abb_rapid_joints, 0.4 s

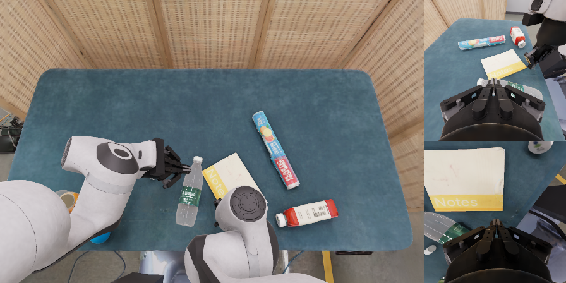R joints 1 -2 34 -164 23 161 26, 291 -50 61, -6 9 -99, -84 -55 0, 1. L joints 1 3 -9 -149 -77 137 93, 431 82 125, 12 -69 -71, -99 -17 0, 1. Camera 251 -15 857, 35 2 -93, 8 -100 0
T_ROB_R: MoveAbsJ [1.4,-2.3,33.7,-163.6,22.6,160.6,25.6], vmax, fine, tool0;
T_ROB_R: g_MoveTo 1.4;
T_ROB_L: MoveAbsJ [1.5,2.6,-9.1,-148.6,-76.6,136.8,93.0], vmax, fine, tool0;
T_ROB_L: g_MoveTo 1.3;

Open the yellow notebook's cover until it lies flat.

T_ROB_R: MoveAbsJ [1.2,1.3,33.2,-164.1,20.4,164.3,26.8], vmax, fine, tool0;
T_ROB_R: g_MoveTo 0.1;
T_ROB_L: MoveAbsJ [1.5,2.6,-9.1,-148.6,-76.6,136.8,93.1], vmax, fine, tool0;
T_ROB_L: g_MoveTo 0.1;
